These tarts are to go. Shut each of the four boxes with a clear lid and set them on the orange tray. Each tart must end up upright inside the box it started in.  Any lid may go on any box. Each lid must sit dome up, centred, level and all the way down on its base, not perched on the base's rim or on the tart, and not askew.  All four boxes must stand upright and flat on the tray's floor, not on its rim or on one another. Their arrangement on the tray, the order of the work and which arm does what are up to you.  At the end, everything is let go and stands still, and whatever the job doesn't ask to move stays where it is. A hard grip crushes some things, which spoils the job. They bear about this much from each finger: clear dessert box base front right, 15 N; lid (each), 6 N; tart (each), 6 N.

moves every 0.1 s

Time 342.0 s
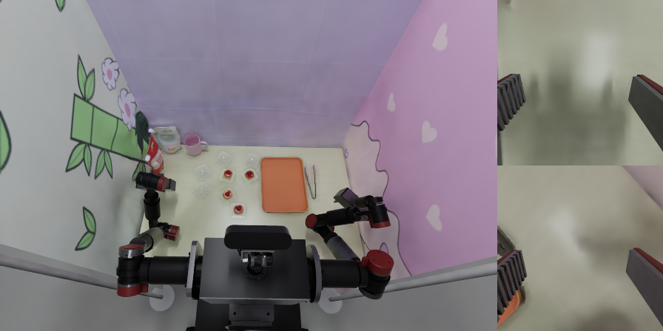C561 R609783357499596529572521434071e573770335 L407791383499595531600502496071e409784332

R500499503500499499500e499500500
R495497511501494496500e496501497 L502498502
R490492523502489492500e493501495 L502498502
R483488534504485488500e490501494 L502499501
R473484544506482486500e487502492
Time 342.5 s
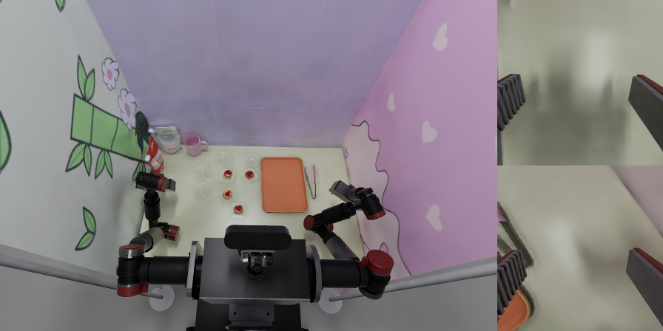C561 R606778370508593536584513447071e570770334 L407791383499595531600502496071e408784332

R457480552508478486500e486501492
R438479555510475486500e484501490
R418481552511472487500e483501488
R399486543510471490500e484501488
R384494530509471493500e485501488
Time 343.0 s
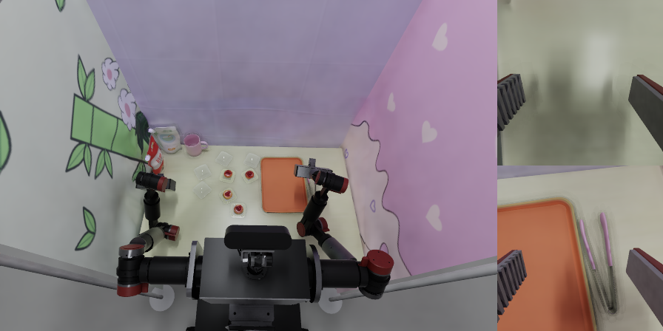C561 R566767398506581558600498492071e563771329 L407791383499595531600502496071e408784332

R376503512507471496500e485502487
R373513495504472498500e485501487
R380522479502475500500e487501488
R392530466499478500500e489501489
R408535460496481500500e490500490
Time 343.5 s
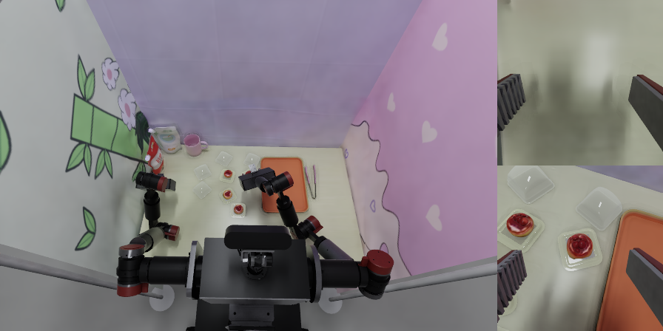C561 R503776393479577560593497537071e556771324 L407791383499595531600502496071e408784332

R425536458495484500500e491500491
R443533461495488500500e493501493
R462525470495492500500e495500495
R479516480497496500500e496500496
R493507491e498501497
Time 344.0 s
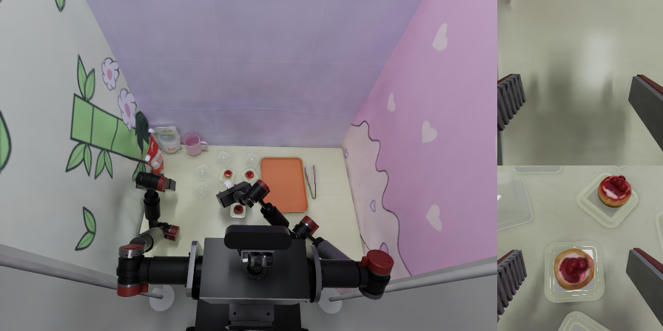C561 R481788379469580551586501550071e554771321 L407791383499595531600502496071e408784332

R499504496
R500503497
R499503497
R499503496
R499503496
R499502498
hold
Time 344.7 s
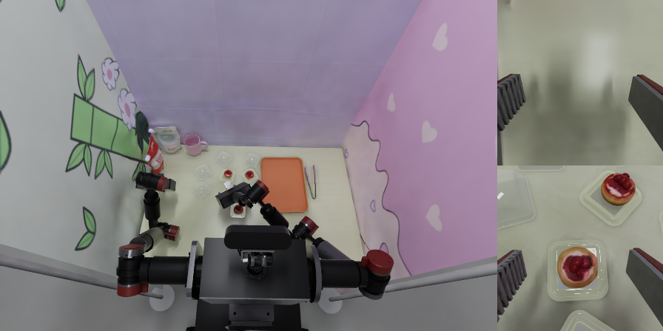C561 R480788379469580551586501551071e554772321 L407791383499595531600502496071e408784332

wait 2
R500506500500499499500
R499512501499498499500
R499522502
R500531502500498500500
R500526501e512510501
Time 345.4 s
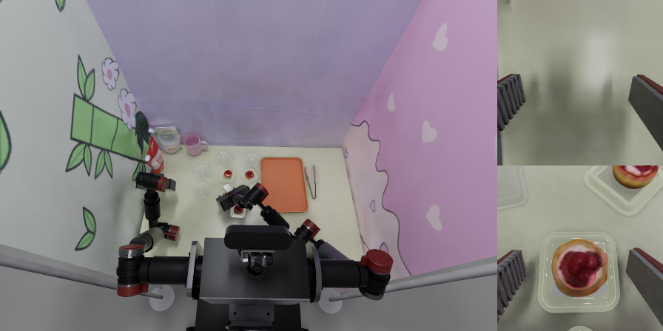C561 R480799379468581549585501553071e556775319 L407791383499595531600502496071e408784332

R500517501e508504504
R501508501
R501502500
hold
hold
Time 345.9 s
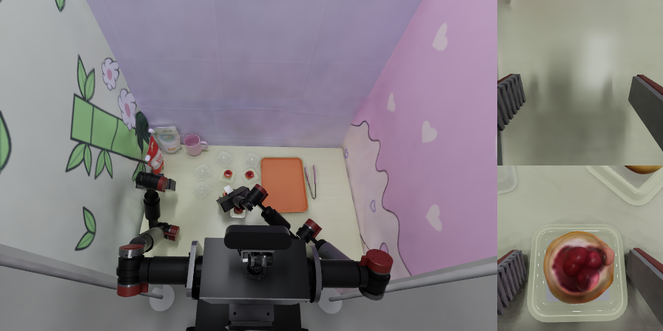C561 R480802379469581549584500554071e558777320 L407791383499595531600502496071e408784332

R500500500500500500487
R500500501500500500487
R500500500500500500493
hold
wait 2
R499488500
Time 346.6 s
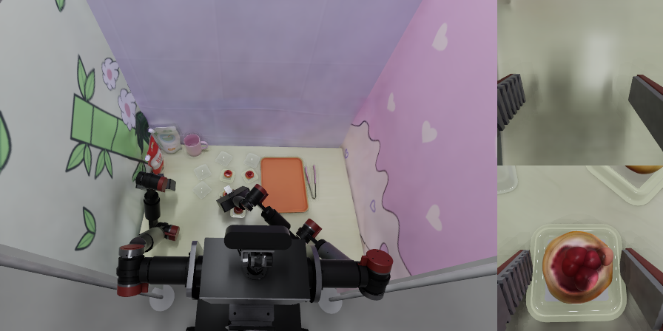C561 R480801379469581549584500554060e558776320 L407791383499595531600502496071e408784332

R500476500
R500473500
R499473500
R499484500
R499495500
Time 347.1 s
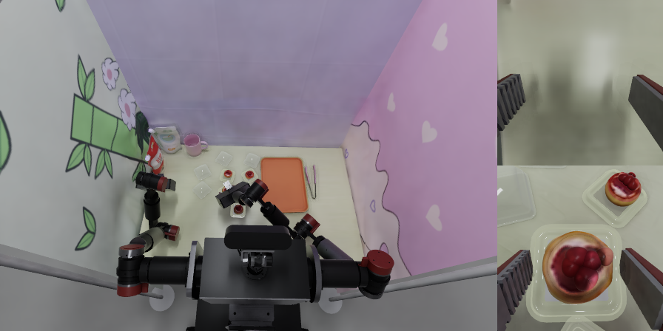C561 R480790379469581550584500554060e555771323 L407791383499595531600502496071e408784332

hold
hold
R508500505500502500500
R516500511500505500500
R531499522500509500500
R544499530500512500500
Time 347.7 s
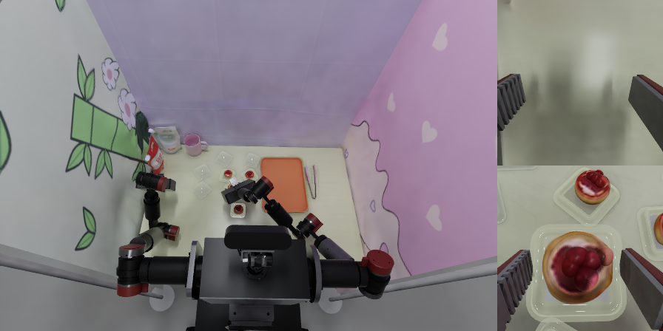C561 R489790385473581552589500546060e559772326 L407791383499595531600502496071e408784332

R549500534500513500500
R550499535500514500500
R551499535500514500500
R550499534500514500500
R551498535500514500500
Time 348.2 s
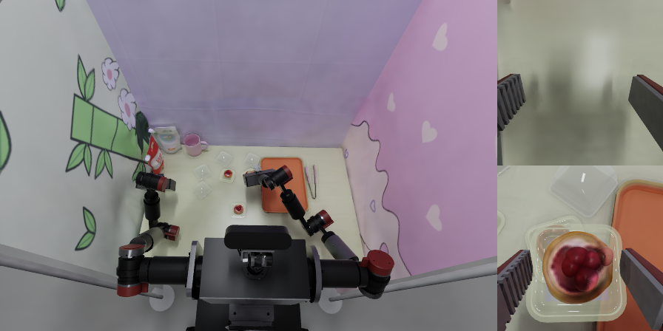C561 R516789403487581557598501522060e569774332 L407791383499595531600502496071e408784332

R550498535500514499500
R546502532500513499500e510499506
R541504528500511500500e508501503
R525519516500507501500
R510531507
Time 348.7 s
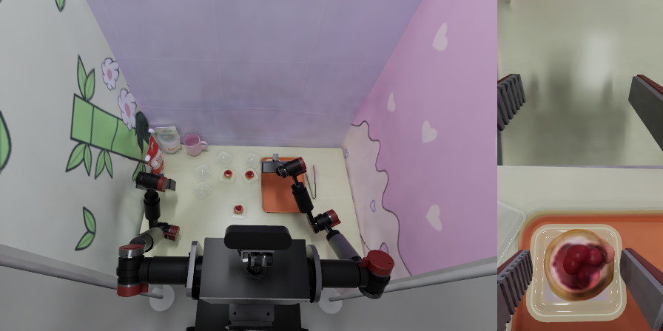C561 R536794417498581559600501503060e576775334 L407791383499595531600502496071e408784332

R503526502
R501516499
R500508499
R500502500
hold
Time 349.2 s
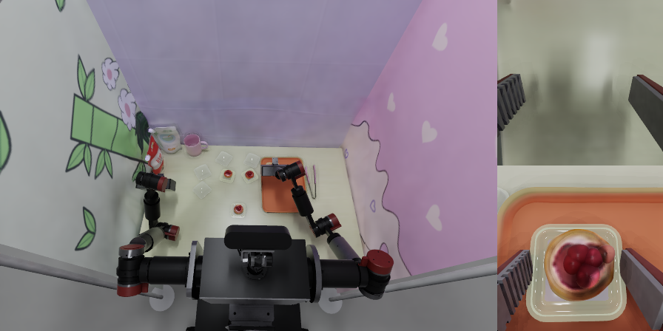C561 R536800417498581558600501503060e577778331 L407791383499595531600502496071e408784332

hold
R500500500500501500511
R500500501500501500511
R500490501500500500505
R500479500
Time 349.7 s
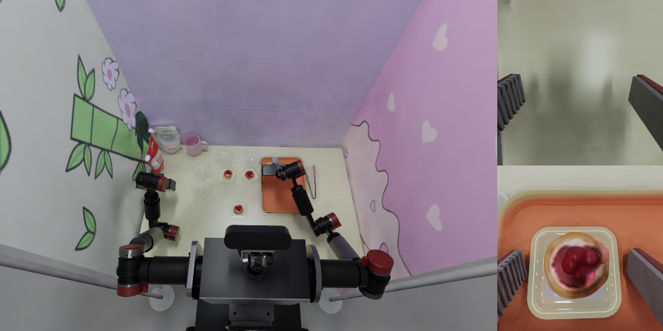C561 R537799417499582558600500502070e577777332 L407791383499595531600502496071e408784332

R496468498499498500500
R492462497499496500500
R475474492497489499500
R460491487494482499500e479484503
R453497484492478499500e476484500
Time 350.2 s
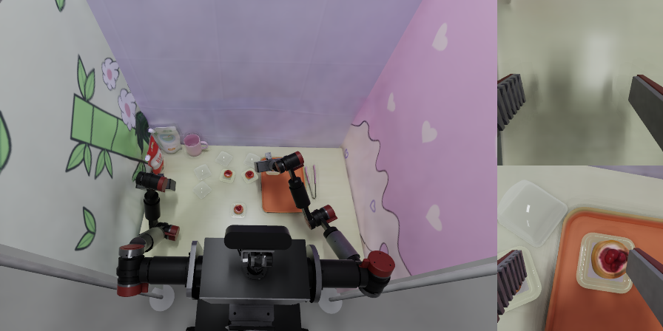C561 R524786413488585551597499523070e570768337 L407791383499595531600502496071e408784332

R452499483492478498500
R457503485494480498500
R464506487495483498500
R478514492497491499500
R492520497499497499500e493506490
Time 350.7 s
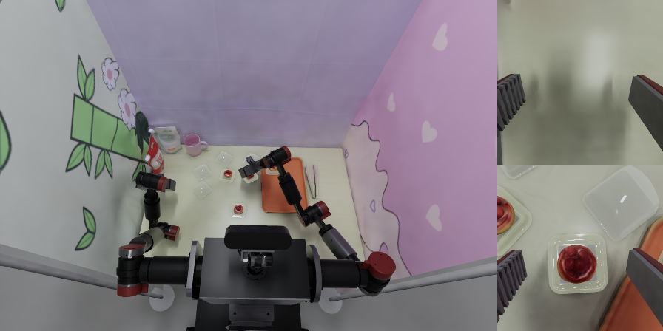C561 R506790407478590538587500550070e563762338 L407791383499595531600502496071e408784332

R499513499e494505492
R499503499
hold
hold
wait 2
R500509501500499500500
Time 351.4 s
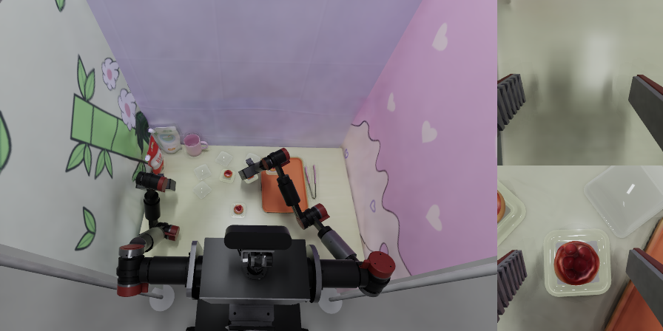C561 R506793407478590537586500551070e562763336 L407791383499595531600502496071e408784332

R499519502500497500500
R499523501
R500522501
R500513500
R501503500
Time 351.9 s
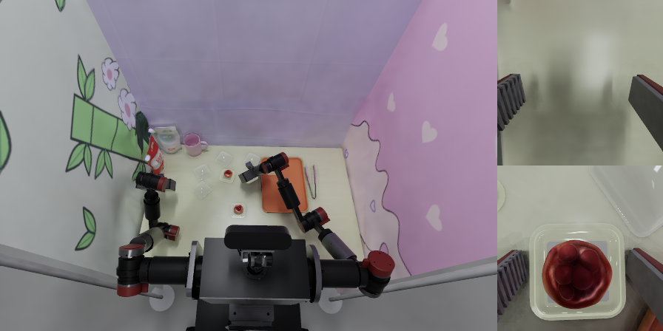C561 R506802407477590536585500552070e563767333 L407791383499595531600502496071e408784332

R500500500
hold
R500500500500500500487
R500500500500500500487
R500500500500500500493
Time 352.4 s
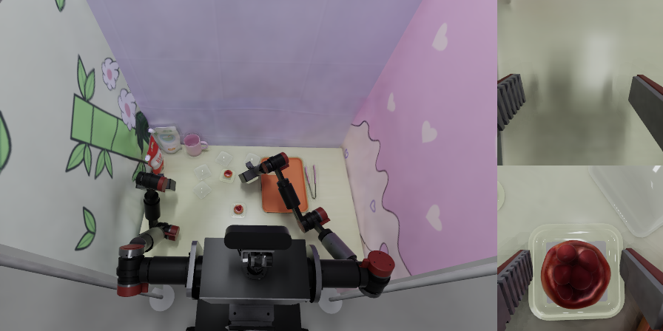C561 R506802407477590536585500552060e563767334 L407791383499595531600502496071e408784332

hold
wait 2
R498490497
R497480494
R497472495
R498470497
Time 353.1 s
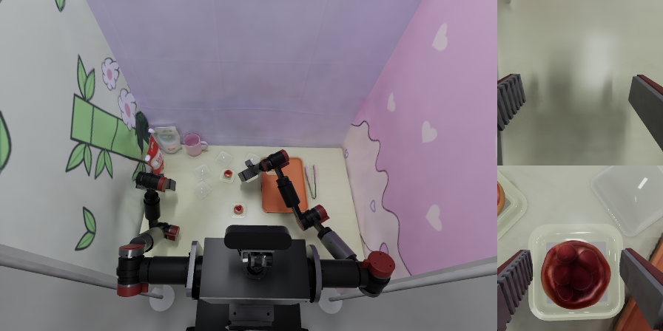C561 R505793406478590536585500553060e562764335 L407791383499595531600502496071e408784332

R499482499
R499495500
hold
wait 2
R507500499500496500500
R514500497500491500500
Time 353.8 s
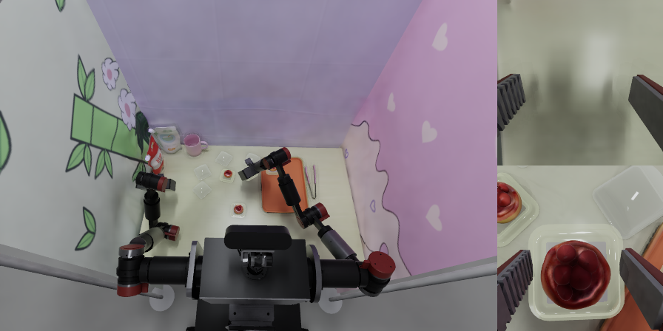C561 R506789405476590536582500557060e563763337 L407791383499595531600502496071e408784332

R529500495499484500500
R540500493499478500500
R545500492500476500500e532516504
R546499492500476500500e532512505
R547500491500476501500
